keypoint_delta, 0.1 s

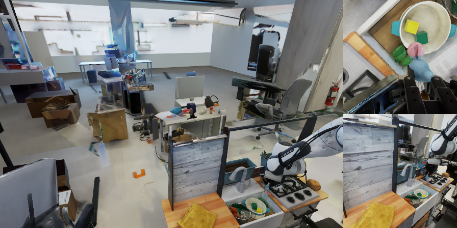R 619 867 771, -5 100 2, -91 -5 42, 18. Camera 972, 0 41 91, 100 0 0

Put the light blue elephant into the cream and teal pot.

R468505469500497535530499518
